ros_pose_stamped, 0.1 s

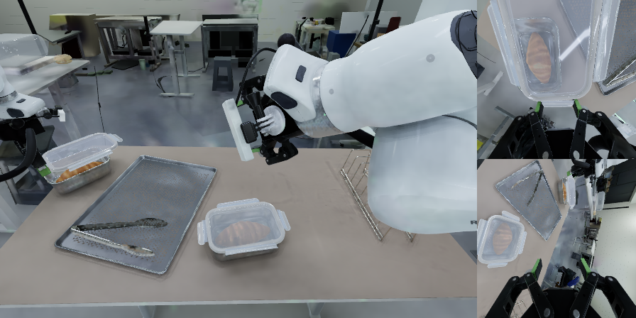R 365 -6 326, 64 51 -57, 45 35 82, 82. L 500 559 114, 2 -8 -100, -69 -72 4, 68. Camera -54 22 559, 80 -4 -59, -2 -100 3
right_pose: {position: {x: 0.3648, y: -0.0057, z: 0.3264}, orientation: {x: 0.387, y: 0.798, z: 0.416, w: 0.200}}
right_gripper: {position: 0.0821}
left_pose: {position: {x: 0.5000, y: 0.5593, z: 0.1142}, orientation: {x: 0.927, y: -0.372, z: 0.021, w: 0.032}}
left_gripper: {position: 0.0675}

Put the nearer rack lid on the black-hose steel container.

right_gripper: {position: 0.0824}
left_pose: {position: {x: 0.5130, y: 0.5955, z: 0.0998}, orientation: {x: 0.929, y: -0.369, z: 0.029, w: 0.016}}
left_gripper: {position: 0.0274}
